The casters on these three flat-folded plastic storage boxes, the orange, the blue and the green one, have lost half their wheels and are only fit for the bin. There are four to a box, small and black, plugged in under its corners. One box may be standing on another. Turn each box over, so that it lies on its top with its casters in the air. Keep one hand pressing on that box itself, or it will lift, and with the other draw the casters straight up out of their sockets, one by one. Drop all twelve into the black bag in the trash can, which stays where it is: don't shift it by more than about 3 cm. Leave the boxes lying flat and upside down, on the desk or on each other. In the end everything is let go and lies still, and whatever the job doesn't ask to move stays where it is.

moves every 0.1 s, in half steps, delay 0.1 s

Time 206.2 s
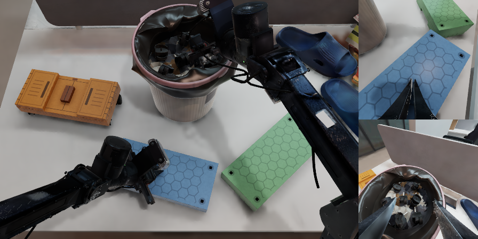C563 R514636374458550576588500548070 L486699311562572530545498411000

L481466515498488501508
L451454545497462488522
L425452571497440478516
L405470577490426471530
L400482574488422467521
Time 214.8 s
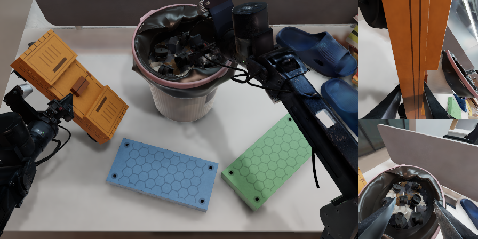C563 R514636374458550576588500548070 L430658343522534591580441503030

L554472411517528587490
L557484412517530587490
L561500414519534583490
L558510418521538579490
L558520428525540577490
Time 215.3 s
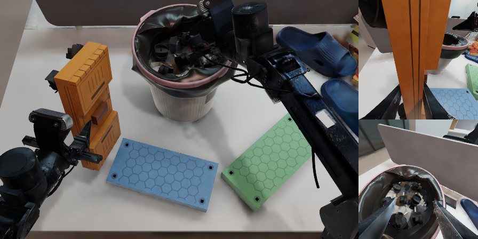C563 R514636374458550576588500548070 L447648321528530591595502470030

L558522435528542578490
L558530457527536580490
L557536474528528582490
L562548495526516586490
L567552506525510589490
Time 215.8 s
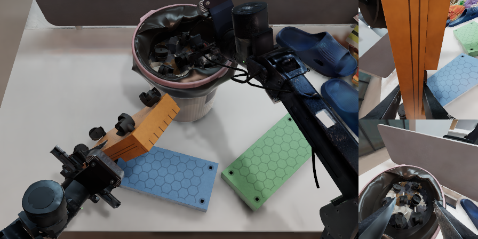C563 R514636374458550576588500548070 L464653308542531586562560449030

L572556507528502585490
L573556502528500582490
L566566495528500571490
L556576487525500560490
L525576491518498541490
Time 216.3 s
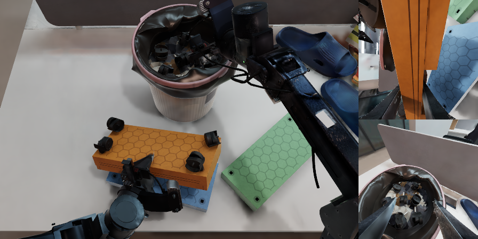C563 R514636374458550576588500548070 L485669305531537587508591459030

L498572497509496528490
L479552504505492518490
L476538504503490515490
L479522504503490512490
L480514506504490509490
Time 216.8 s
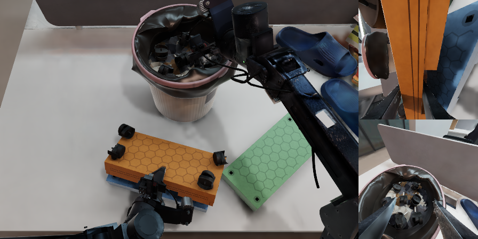C563 R514636374458550576588500548070 L488682303529539587493592462030

L480508506504490507490
L480508506503490508490
L480508506504490509490
L480510506504490509490
L482508505503492508490
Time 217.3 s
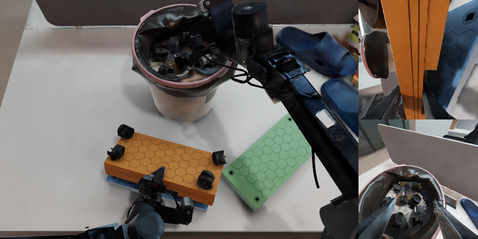C563 R514636374458550576588500548070 L488682303528538588493592462030

L488506503502496506490
L494502502
L496500501
hold
hold
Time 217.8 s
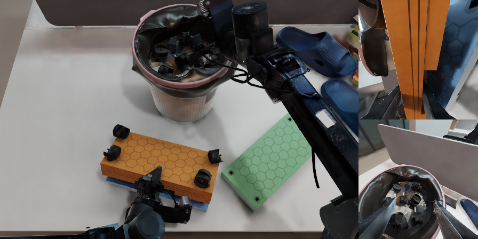C563 R514636374458550576588500548070 L486683304524538589491593463030

hold
L499508498497500502520
L498516494495502503520
L498520494491502504535
L500526493486504507520
L500534493481506511524
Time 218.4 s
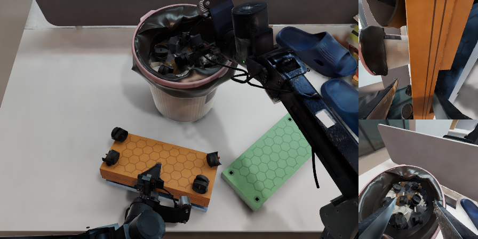C563 R514636374458550576588500548070 L485683304523539589491592462062

L497538492476506514515
L492542477468506517508
L487540463462506518500
L490526456458506513500
L492512455459504508500
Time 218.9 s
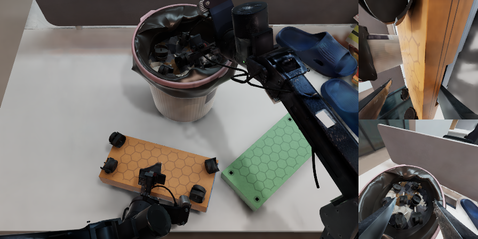C563 R514636374458550576588500548070 L484687302520555581484583447081

L487498458466502510500
R500500500 L479490461471502514500
R493502471499496496495 L478454471470496505500
R483506442499492491495 L480430477463492495500
R465498393499478491480 L460458490451470480494
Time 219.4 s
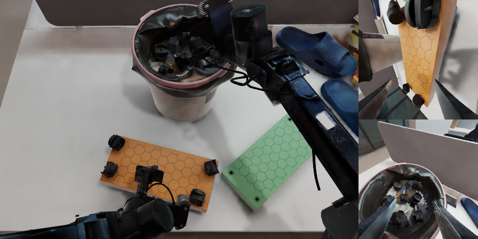C563 R513637371458552575587499549067 L483677297517569570485572433082

R457492363501470490483 L437502499439450473494
R451496347500464493474 L424530498433438472493
R449506344500462493482 L431524493436434468500
R449538358496464493474 L435518493439430466495
R446564372493468490482 L438514493442428467500
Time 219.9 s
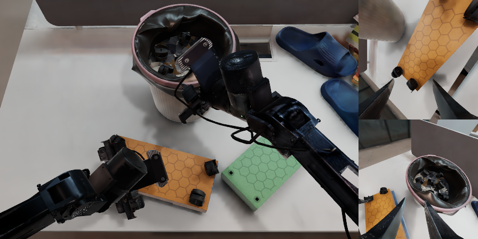C563 R503638337444555562572494569029 L468672303510587549537542417072

R445600399489476488475 L441514494445428467500
R445618421488482486484 L444512492447428468500
R448630436487490487500 L459512489459442474500
R448634443483496489500 L472510487468458481500
R459610453484500494500 L489510481477480487500
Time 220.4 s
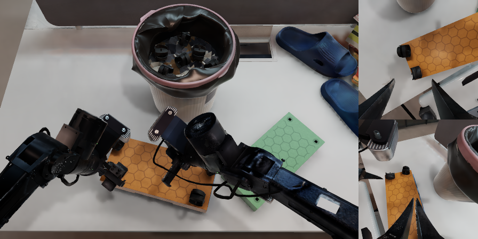C563 R490664314442568545558495582000 L454671308509595529583509445070

R472584461485502496500 L500510478482494491500
R485538481491502501500 L508510476484500494500
R493514497 L508510476485502496500
L508510476485502496500
L507512474485502496500
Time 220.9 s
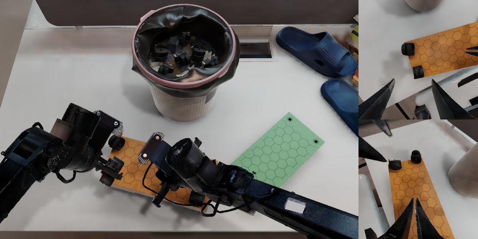C563 R486678307444573539557500582000 L452672309510596527587505450070

L507508481489502495500
L504504488493502497500
L500504493
L499504496
hold
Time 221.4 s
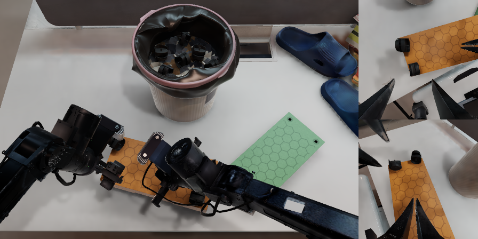C563 R486678308444573539557500582000 L453672306512597521586500449070

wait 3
R497508492485494503500 L489502502493492507500
R493516483468486507500 L479504502486486514500
R498530482446482512500 L489508512475474517500
R502538484429480516500 L503510522468466517500
R504540502436488516500 L512534518475474509500
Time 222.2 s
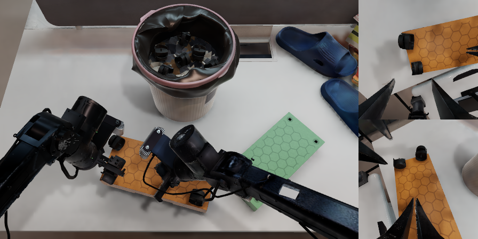C563 R485682307437575518551523583000 L452674308503599510591501458070

R502536511451492513500 L514552507486484504500
R503528505473496506500 L510554501496494501500
R503524493487498502500 L507550503
R512526485491500494500 L503536501500498500500
R521536484491502487500 L502528499
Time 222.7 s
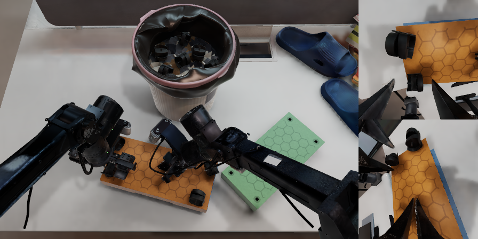C563 R486689310432573496547548574000 L453686309499600499594501467070

R539558479487504473500 L500516500500500500460
R559588470482506462500 L500510500500500500460
R577610461477508451500 L501502502500500500460
R597630450475510440500 L500498500500500500463
R594624454477510441500 L500494500500500500472
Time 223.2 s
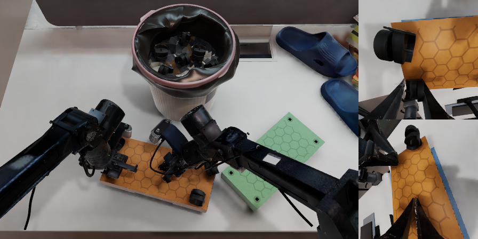C563 R486689310432573495547549574000 L453689308499600499595501467028

R593620455477510441500 L502494499500500500472
R593620455477510441500 L501488497500500500472
R593620455477510441500 L501482497
R593620455477508441500 L501474497
R593620455477508441500 L501466497
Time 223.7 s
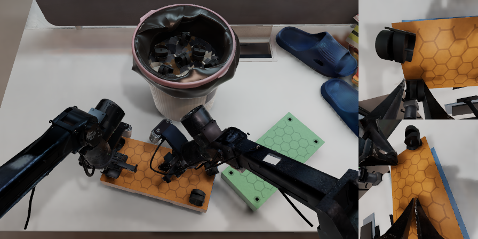C563 R486689310431573495547549574000 L453688308499600499595501467028

R593620455479510439500 L501464497
R593620455479510439500 L498462497
R593620455479510439500 L498468494498500501490
R593620455479510439500 L498466494
R593620455479508439500 L502450503502500499490
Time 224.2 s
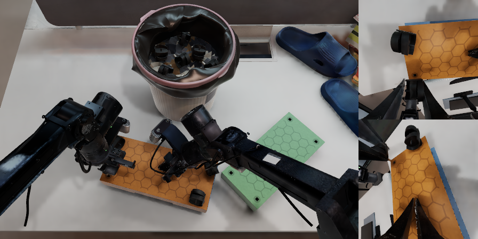C563 R486689310431572495547550573000 L453681308499600498595501467028

R593620455479508439500 L507436514506502498490
R593620455479510439500 L520416544519504492490
R593620455479510439500 L529404565531506489490
R593620455479510439500 L535390582541506485490
R593620455479508439500 L536384587545506485490
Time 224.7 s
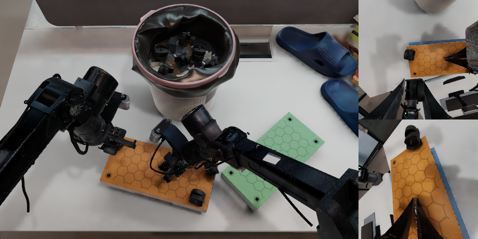C563 R486689310431572494547550573000 L458662318506599513594499466028

R593620455479508439500 L535380589548506482490
R593620455479510439500 L536376591553508482490
R593620455480510441500 L543380601554508481490
R593620455479510439500 L551388610554508481490
R593620455479508439500 L562428622546510482490
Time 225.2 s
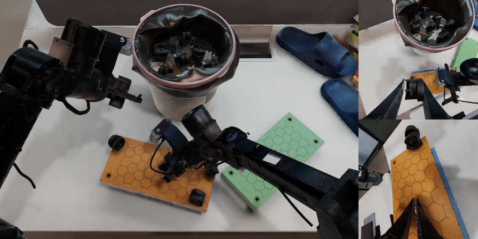C563 R486689310431572495546550573000 L467635339522585549592499461028

R593620455479508439500 L572460627538512482490
R593620455479510439500 L577500627529514486490
R593620455479510439500 L578516621523514487490
R593620455479510439500 L560518594518510491490
R593620455479510439500 L543512568514506493490
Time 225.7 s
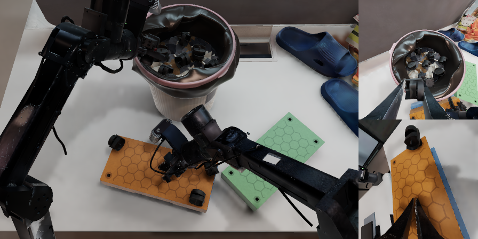C563 R486689310431572495547550573000 L483635367535570562588499453028

R593620455479508439500 L520490534513504494540
R593620455479508439500 L510476515511502495540
R593620455479510439500 L503474505509502496536
R593620455479510439500 L502480503508500497516
R593620455479510439500 L502482503506500498500
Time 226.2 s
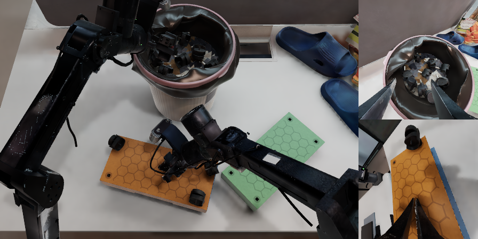C563 R486689310431573494547550573000 L487637373537568564587499451068

R593620455479508439500 L501480502506500498500
R593620455479508439500 L503480501506500498500
R593620455479510439500 L503488501
R593620455479510439500 L503490501
R593620455480510441500 L500492500
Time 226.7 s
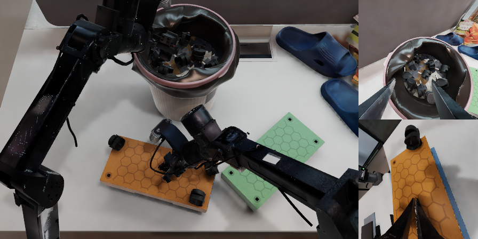C563 R486689310431573494547550573000 L487636373538566565587499450070

R593620455480508441500 L498494501
R593620455479508439500
R593620455479510439500
R593620455479510439500
R593620455479510439500 L488506474491504501500
R593620455479510439500 L476510446483508504500
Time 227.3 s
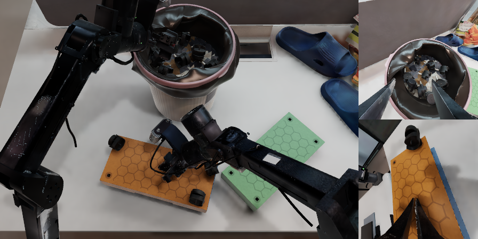C563 R486689310431572495547550573000 L487635373538566565587499450070

R593620455479508439500 L452510407474514505500
R593620455479508439500 L434508383470516505500
R593620455479510439500 L426530378467514512500
R593620455479510439500 L425554384466512518500
R593620455479510439500 L431594399466510528500
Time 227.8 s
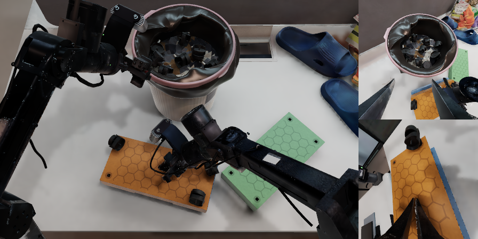C563 R486689310431572494547550573000 L474637351538578549583495444070

R593620455479508439500 L439614411466510532500
R593620455479508439500 L444622422469508533500
R593620455479510439500 L445624428472508533500
R593620455479510439500 L460620447481508525500
R593620455479510439500 L475618466488506515500
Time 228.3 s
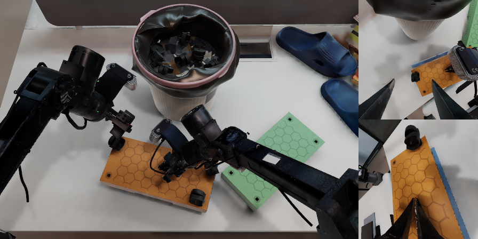C563 R486689310431573494547550573000 L460663331520595526579500439070

R593620455479508439500 L490598485494504506500
R593620455479508439500 L497580495
R593620455479510439500 L499562498498500501500
R593620455480510441500 L497556495
R593620455480510441500 L497542495496500501460
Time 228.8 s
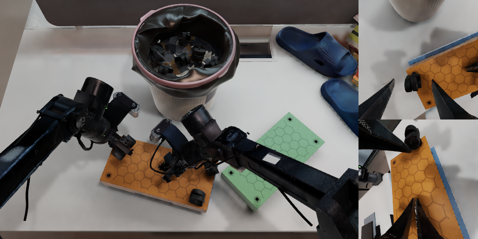C563 R486689310431573494547550573000 L458683327516596522578501437070

R593620455479508439500 L497532495496500501460
R593620455479508439500 L497518495496500501460
R593620455479510439500 L497514492494500502463
R593620455479510439500 L497510492494500502470
R593620455479510439500 L497506492494500502470
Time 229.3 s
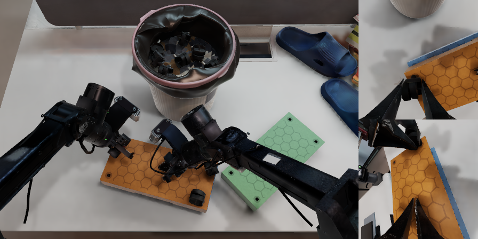C563 R486689309431572495547550573000 L457687327516596522578502437030

R593620455479508439500 L497504492494500502470
R593620455479508439500 L496502491494500502490
R593620455479510439500 L498492489494500502490
R593620455479510439500 L497484488494500502490
R593620455479510439500 L497476488494500502490
R593620455479508439500 L495472489494498502490
R593620455479508439500 L495468489494498502490
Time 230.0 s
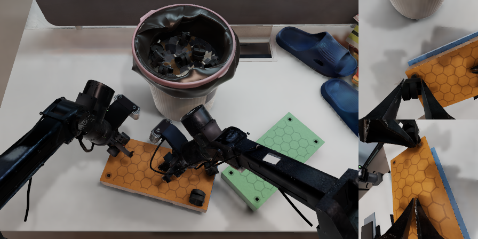C563 R486689309431572494546550573000 L458684327515597521578502437029

R593620455479510439500 L497472488493500500490
R593620455479510439500 L497462495498498501490
R593620455479510439500 L496448505503498501490
R593620455479508439500 L497414535525492498490
R593620455480508441500 L496392563543488496490
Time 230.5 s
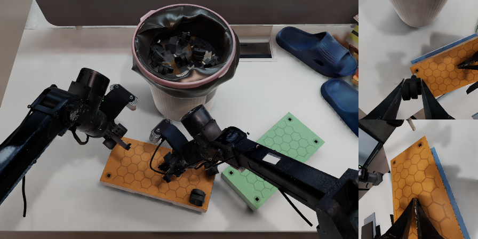C563 R486689309431572494547550573000 L457673329515595525578504438029

R593620455479510439500 L498368580557484491490
R593620455479510439500 L500358587563482487490
R593620455479510439500 L505356590565478483490
R593620455479508439500 L513354595568478479490
R593620455479508439500 L544384605558486468490
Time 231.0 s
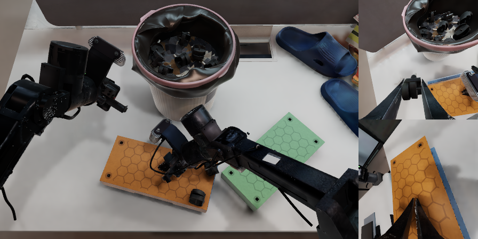C563 R486689309431572494547550573000 L458641348517571568586523455029

R593620455479510439500 L568410613549494462490
R593620455479510439500 L596464619529506461490
R593620455479510439500 L612496615516518463490
R593620455480508441500 L616518610508524466490
R593620455480508441500 L615526604505524468490
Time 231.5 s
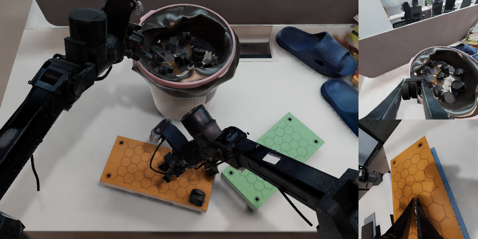C563 R486689309431573494547550573000 L476629374533543584591512459029

R593620455480510441500 L591524583503518476490
R593620455479510439500 L571520563501512483490
R593620455479510439500 L539504534502506489540
R593620455479510439500 L516494513503502493540
R593620455479508439500 L504492502502502496535
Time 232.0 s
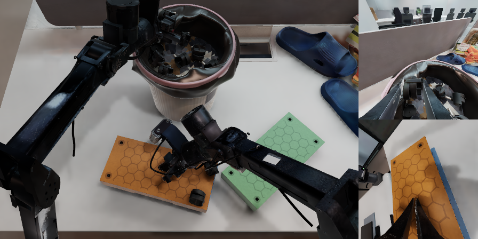C563 R486689309431572495546550573000 L492635389546537581587500451045

R593620455479508439500 L504496502501502497515
R593620455479510439500
R593620455479510439500
R593620455479510439500
R593620455479510439500
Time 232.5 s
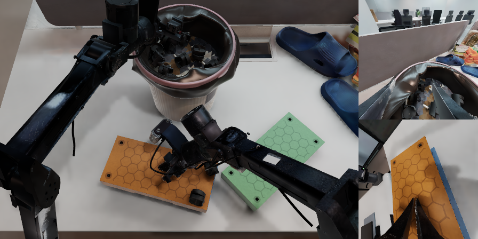C563 R486689309431572495546550573000 L492634389547535581587500450070

R593620455479510439500
R593620455479508439500
R593620455479508439500
R593620455479510439500
R593620455479510439500
R563584468487506458500 L502500499
R531548482493502478500 L503502498500502500500
R514520488498500489500 L503504469499516506500
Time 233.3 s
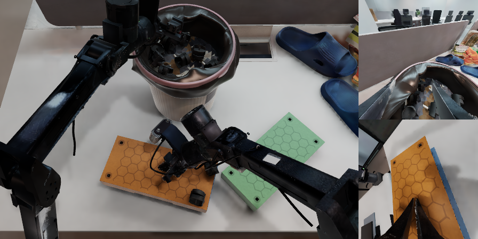C563 R486689309431572495546550573000 L493634390547535581586499450070

R496492493502498499500 L505506442501532512500
R514482488494502487514 L495500395505550518488
R531470485490506478508 L487492365511564524488
R568460486485524455518 L481490349514568524482
R597460486481540436513 L478496344517566525488
